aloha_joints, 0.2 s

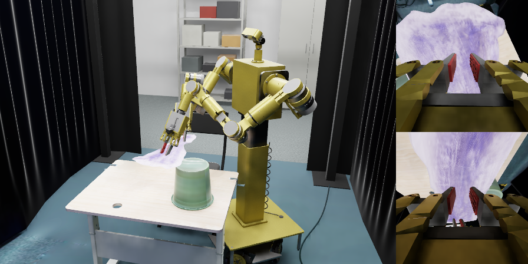R joints -49 105 -149 99 26 -97 23, 464 42 269, 25 47 -85, -82 57 8, 26. L joints -138 -104 148 -84 -5 115 -93, 593 188 272, 47 19 -86, 56 -82 13, 25. Camera 978 1745 959, -32 -88 -34, -94 34 0
[-2.417, -1.810, 2.590, -1.463, -0.084, 2.002, -1.626, 0.30, -0.861, 1.840, -2.608, 1.723, 0.450, -1.691, 0.399, 0.31]

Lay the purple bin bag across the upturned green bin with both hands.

[-2.404, -1.806, 2.589, -1.495, -0.070, 2.047, -1.659, 0.00, -0.824, 1.814, -2.634, 1.709, 0.510, -1.649, 0.400, 0.00]
